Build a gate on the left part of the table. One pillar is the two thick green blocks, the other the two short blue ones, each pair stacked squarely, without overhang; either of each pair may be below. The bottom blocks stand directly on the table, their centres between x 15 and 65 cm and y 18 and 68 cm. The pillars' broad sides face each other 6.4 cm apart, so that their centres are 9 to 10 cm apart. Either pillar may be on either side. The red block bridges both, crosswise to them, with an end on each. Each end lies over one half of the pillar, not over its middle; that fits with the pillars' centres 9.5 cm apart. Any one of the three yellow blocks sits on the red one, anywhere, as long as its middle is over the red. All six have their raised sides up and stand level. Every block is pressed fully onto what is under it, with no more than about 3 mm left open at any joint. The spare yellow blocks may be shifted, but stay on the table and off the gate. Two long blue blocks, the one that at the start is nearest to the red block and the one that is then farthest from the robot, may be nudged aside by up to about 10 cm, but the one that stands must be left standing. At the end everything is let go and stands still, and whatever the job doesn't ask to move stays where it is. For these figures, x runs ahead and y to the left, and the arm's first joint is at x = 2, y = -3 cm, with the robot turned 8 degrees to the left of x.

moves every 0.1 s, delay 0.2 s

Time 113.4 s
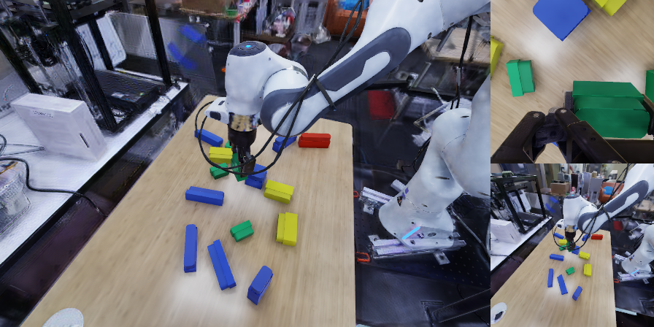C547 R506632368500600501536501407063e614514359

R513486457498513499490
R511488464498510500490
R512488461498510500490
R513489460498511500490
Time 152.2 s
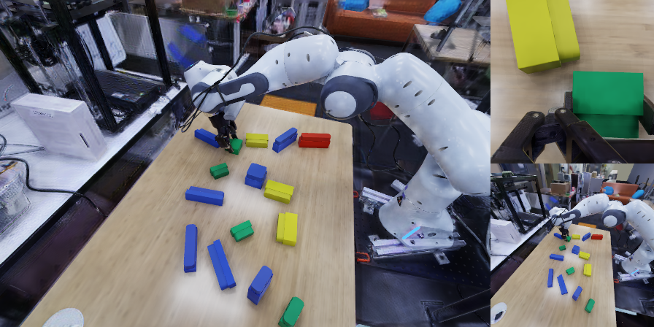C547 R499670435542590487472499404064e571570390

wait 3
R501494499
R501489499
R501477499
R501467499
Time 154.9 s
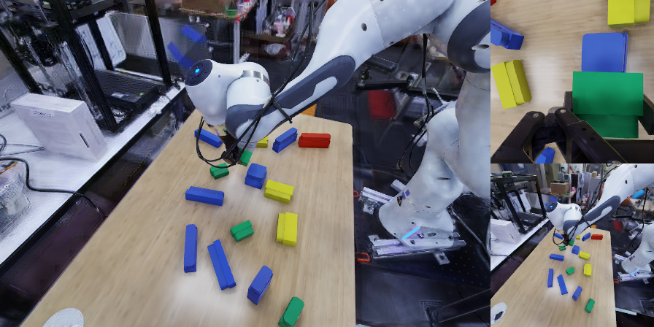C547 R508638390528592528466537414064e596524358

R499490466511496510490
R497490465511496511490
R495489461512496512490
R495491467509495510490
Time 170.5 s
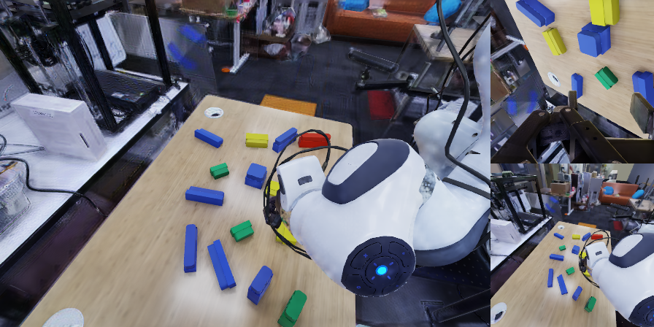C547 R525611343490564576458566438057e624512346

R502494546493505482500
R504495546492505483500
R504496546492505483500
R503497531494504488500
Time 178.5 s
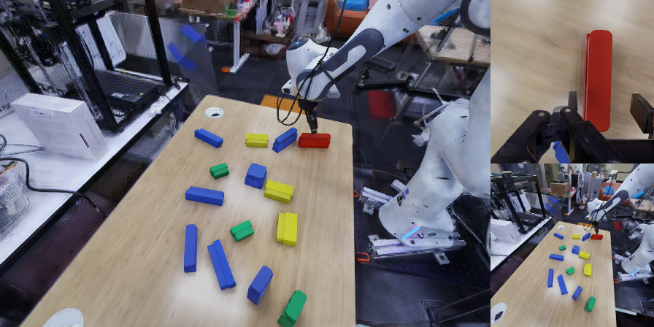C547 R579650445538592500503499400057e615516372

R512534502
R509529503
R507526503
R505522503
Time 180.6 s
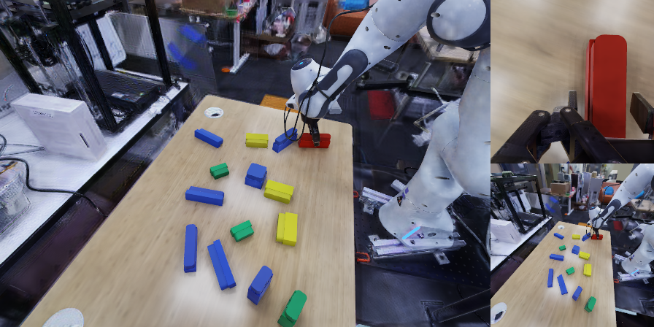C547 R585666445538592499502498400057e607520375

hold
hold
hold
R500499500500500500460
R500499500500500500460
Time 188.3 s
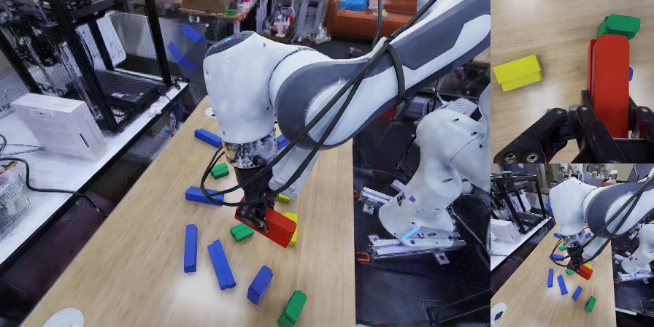C547 R520613312524595480450494413032e616514349

R501517448500506492490
R500522450500506492490
R499522463501505493490
R497528474501504494490
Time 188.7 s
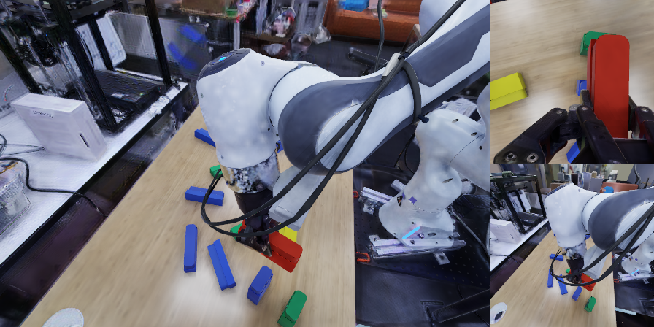C547 R522615300527594478447496416032e614515346

R495531482501503496490
R494532486501503497490
R493531487500503498490
R495529488500503498490
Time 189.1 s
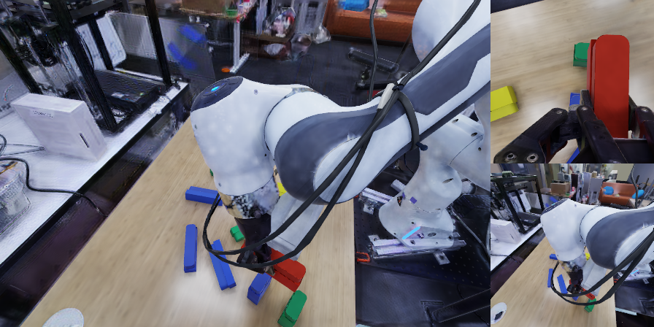C547 R523620295530593478446498416032e610517344

R496526489500503498490
R497524490
R498523490
R499522490
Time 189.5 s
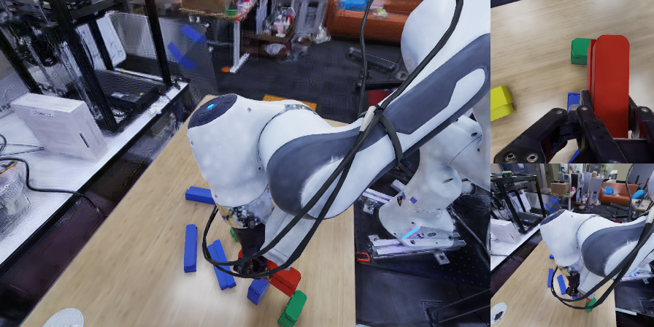C547 R522625295531593478445499417032e608518343

R499523490
R499522491
R499519491
R500517491
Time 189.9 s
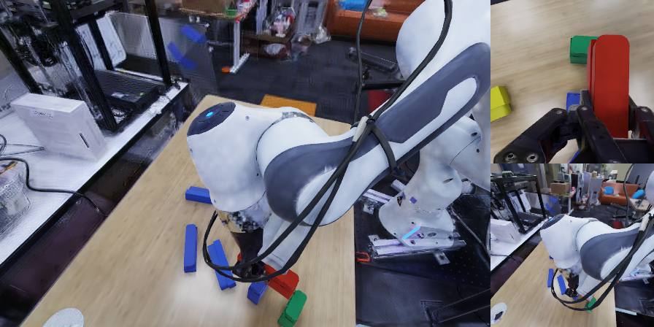C547 R522627294531593479444499417032e607519342

R500515491
R500514491
R500514491
R500514491
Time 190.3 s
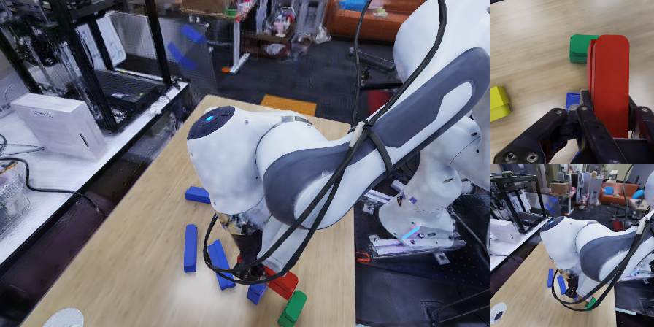C547 R522628294531593479444499417032e606519342

R500513493
R499509496
R499504498
hold
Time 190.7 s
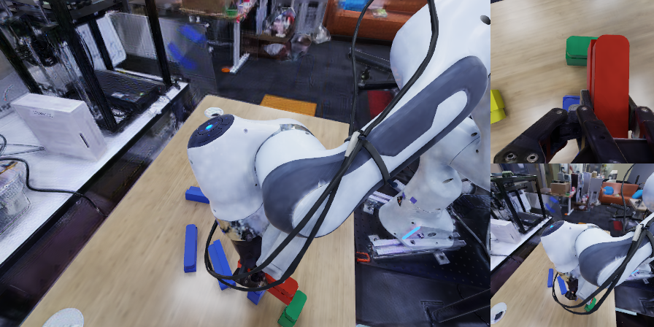C547 R522632292531592478444499417032e605520341

R498496500
R498496500
R498496500
R499496500
R500497501
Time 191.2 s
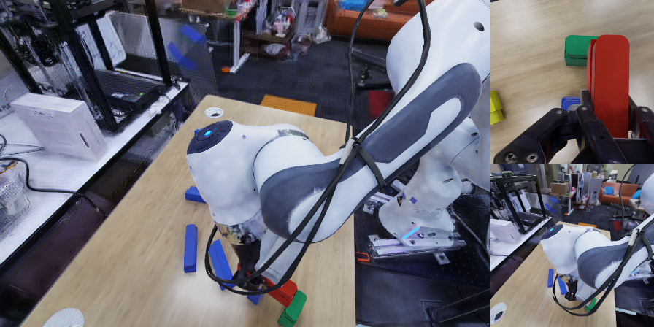C547 R522632292531592478444499417032e605520341

R501498501
R502499501
R502499501
R502499501
R502499501
R502499501
R502499501
R502499501
R502499501
R501499501
hold
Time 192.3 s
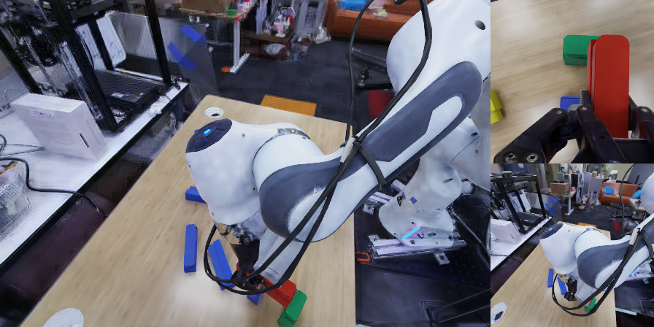C547 R521632292531592478443499418032e605520341

hold
R503501499
R505504497
R510510493
R514515491500501500490
R514516491
R513517491
R510516492499502502490
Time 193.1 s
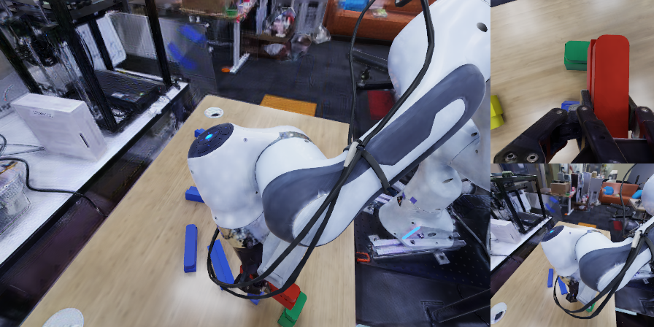C547 R524634291533592478443501418032e605520340

R509514493499502503490
R508513493499502503490
R507510494499502503490
R506510494
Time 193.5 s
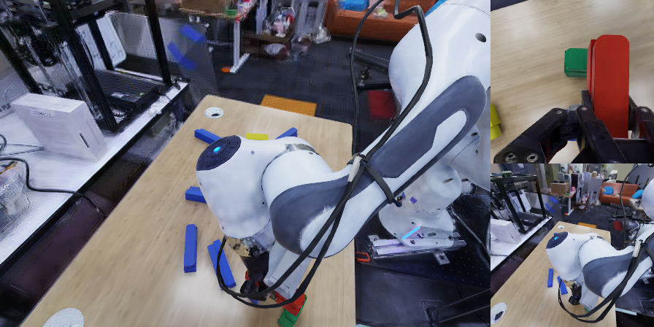C547 R527637289533592478443501418032e605520340

R505510495
R504509496
R503508496
R502508497
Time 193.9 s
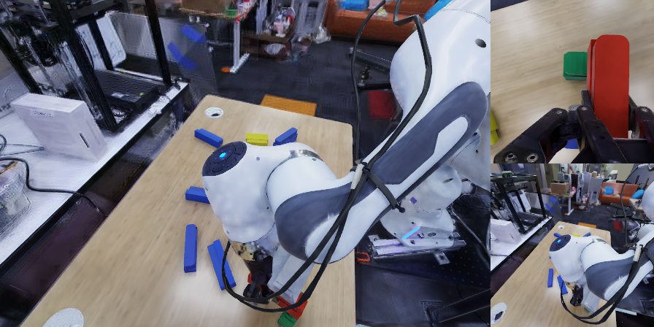C547 R528639288533592477442500418032e605520340

R501507497
R501506497
R501505496
R501505496
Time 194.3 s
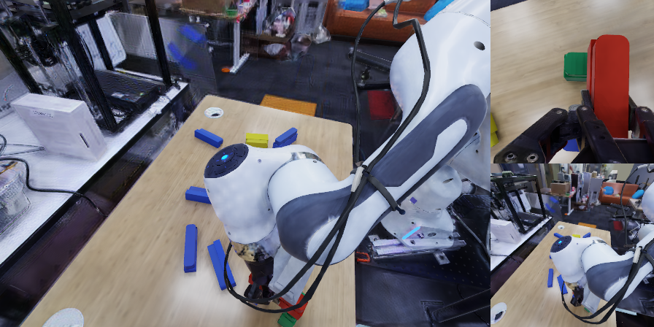C547 R528640288532592477442500418032e605520340

R502504497
R502503499
hold
R500498502
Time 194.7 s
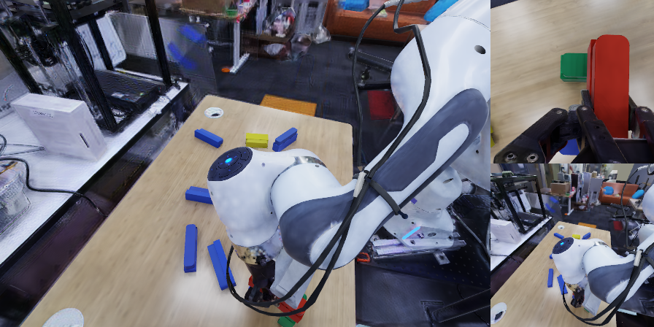C547 R529641287531592477442499419032e606520339

R499498502
R499498501
hold
hold
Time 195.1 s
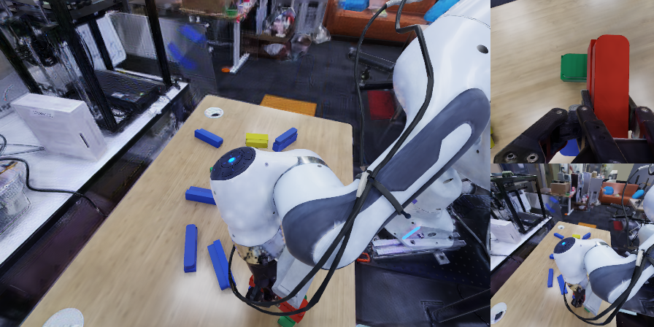C547 R529641288530592476441498419032e606520340

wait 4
R500503500
R500504500
R500506500
R499507500
R498508500
R497508499
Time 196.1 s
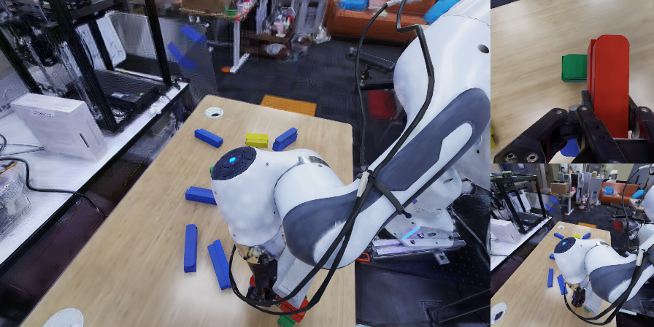C547 R529641288530592476441499419032e606520340

R497509499
R496510499
R495512499
R495514498
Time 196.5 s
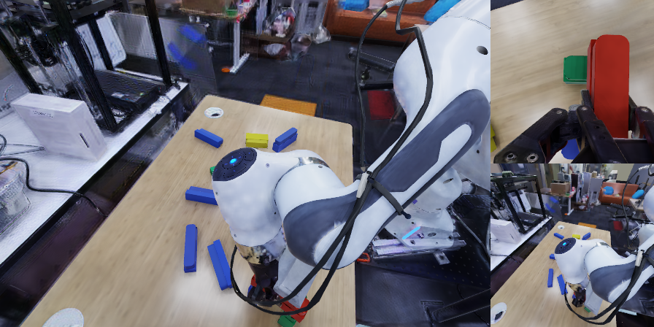C547 R530642288531592476441499419032e606520340

R495515498
R495515498
R495517498
R495519499
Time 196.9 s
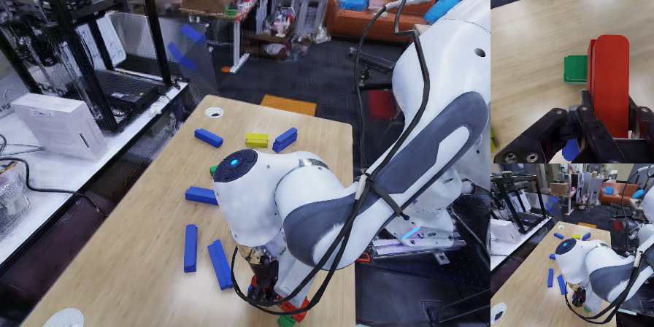C547 R530643288530592476441498419032e606520340

R495521499
R496524499
R496526499
R496528500
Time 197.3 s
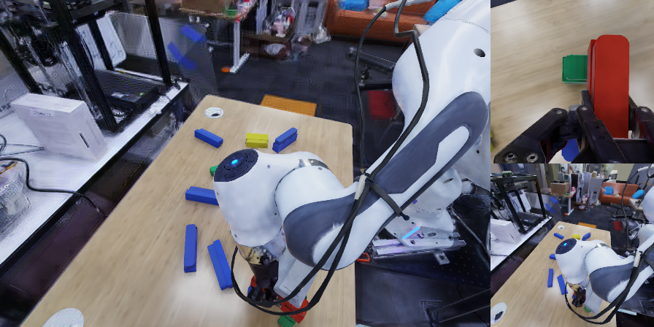C547 R530643288530592475441498419032e606520339

R496529500
R496530501
R496527500
R495521499
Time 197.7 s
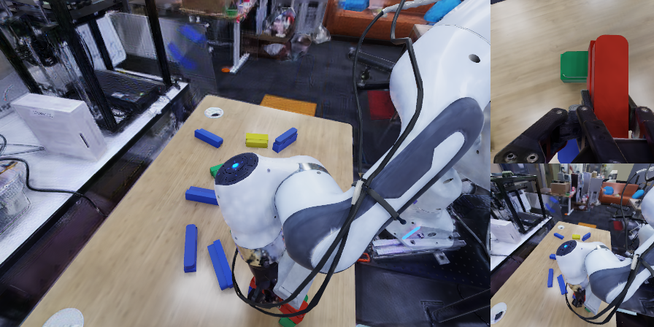C547 R530647288530592476441498419033e605520339

R496520499
R496520499
R496520499
R496520499
R496520499
R496520499
R496520499
R496520499
R496522499
R496524499
R496526499
R496529499
R496531499
R496533499
R496535499
R496538499
R496538499
R496538499
R496538499
R496538499
R496538499
R496538499
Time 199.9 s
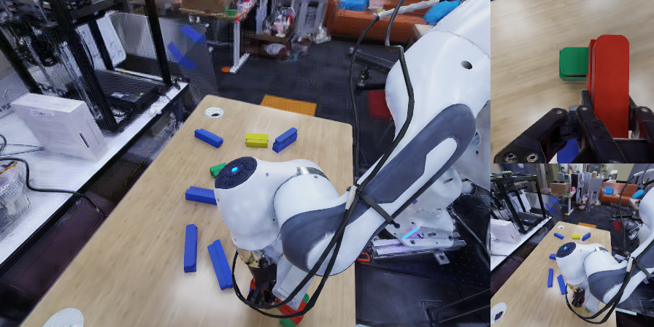C547 R530647288530592475441498419032e604521339

R496538499
R496538499
R498518499
R501498499500500500490
R501498500500500500530
R501498500500500500530
R501498500500500500530
R501498500500500500524
R501498500500500500512
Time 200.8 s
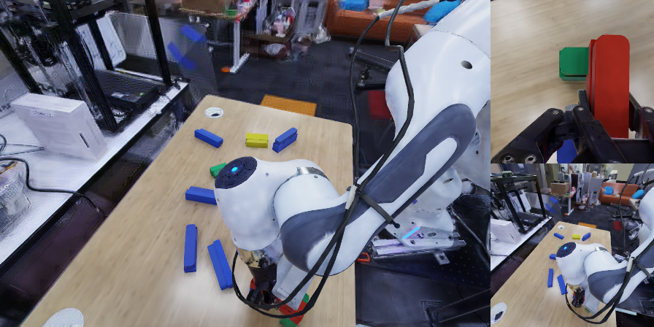C547 R530647288530592475441498419050e604521339

hold
hold
hold
hold
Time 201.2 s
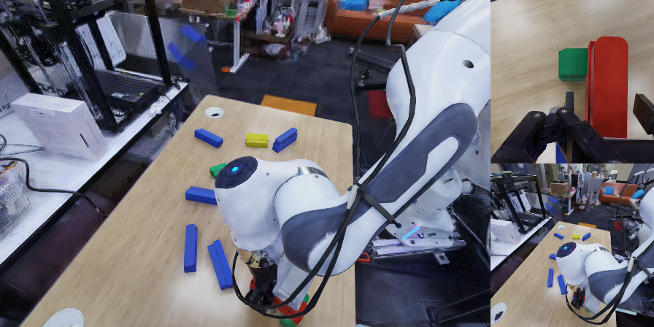C547 R530647287530592475441497419062e605521339

hold
hold
hold
R499498501
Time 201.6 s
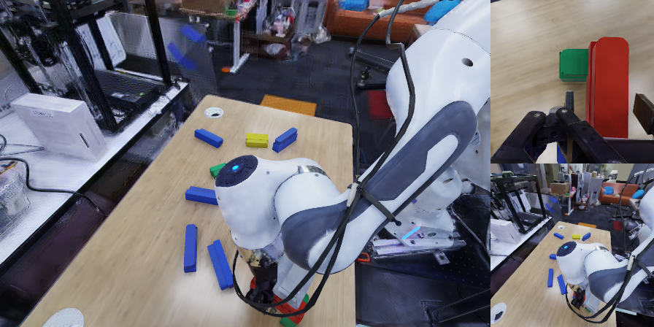C547 R530646288530592475441497420062e605520339

R498496501
R496490503
R495484505
R493474506
R492465507
R491459511502501499500
R492457515502503499500
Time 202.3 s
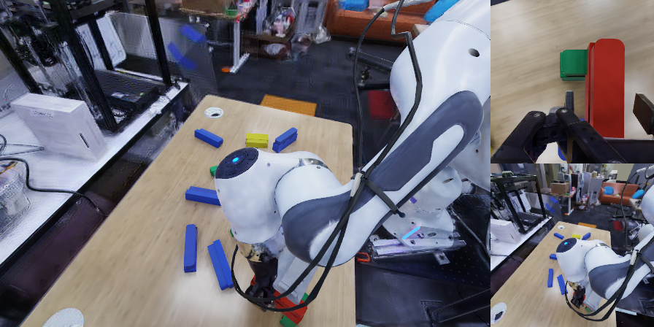C547 R529641289530592474440496420062e607519341

R494463526501507499515
R497471535501511499515
R500484545500515499514
R505495550500518499500
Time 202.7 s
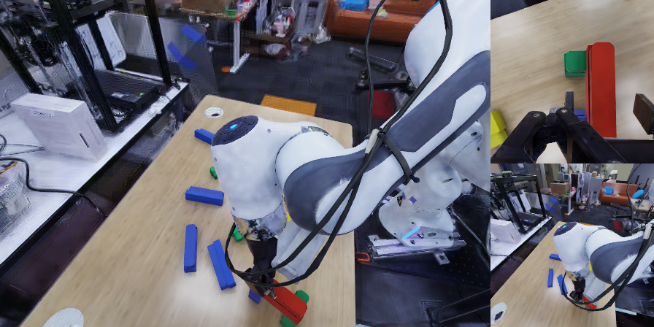C547 R527629293528592472436496424074e612516345

R508501546499517498500
R508504543499518499500
R506504540498519500500
R505504536498519501500
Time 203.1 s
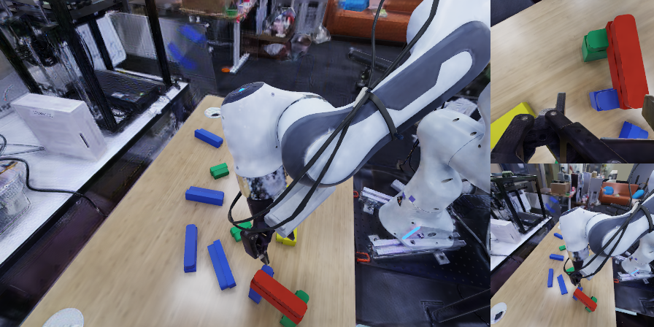C547 R528628309525591469424499435077e617514350

R506505538497519501500
R507505539497520501500
R507505536497519501500
R509506537498520501500
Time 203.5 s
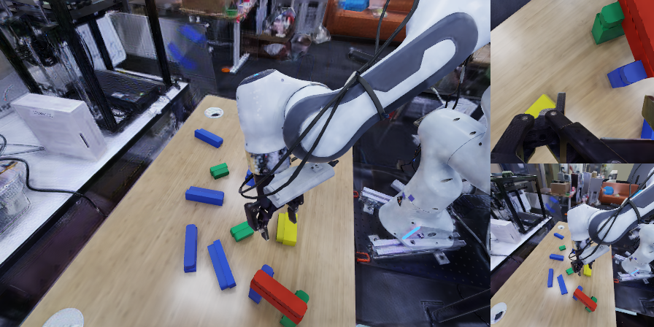C547 R530630322520591464414499450077e622512354

R510506537498521501500
R509506533498519501500
R512507533498520501500
R513508534498521502500
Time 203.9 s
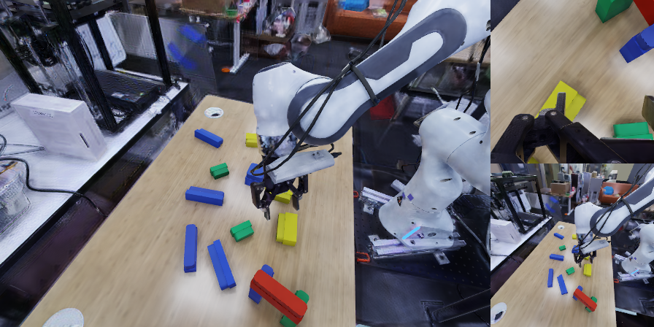C547 R533633333514591461407499464077e626511357

R512507530498519502500
R515508531498520502500
R516509532498521501500
R514508528499519501500
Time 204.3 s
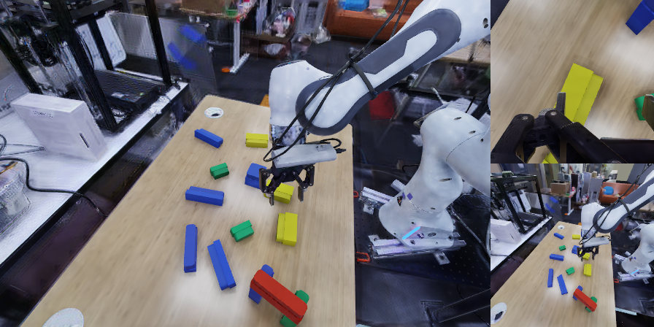C547 R538637345506591459401500484077e632510360

R515511528499520501500
R515512527499520502500
R511510520499516502500
R508513514499513502500
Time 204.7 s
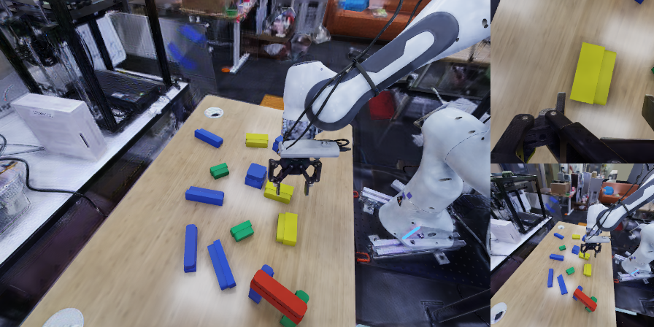C547 R544641355499591458400501503077e637510362

R504514508499511502500
R501514505499510502500
R498514502499507501500
R495513501499504501500
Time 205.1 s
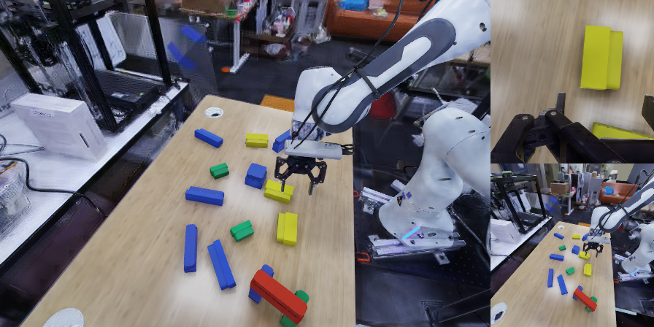C547 R548646358494591458401500514077e639510363

R493513500
R491514500
R490515500
R490515500
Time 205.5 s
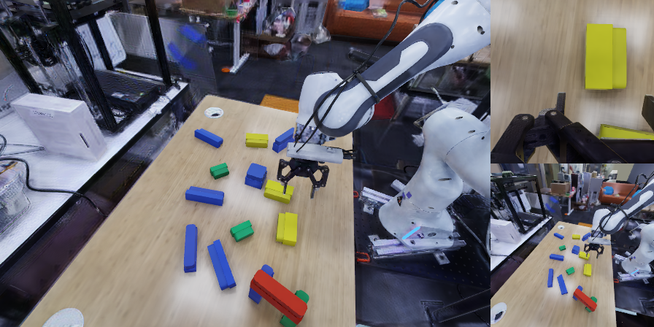C547 R549648357493590457402501518077e638510363

R490516500
R490514501
R490511502
R490509504
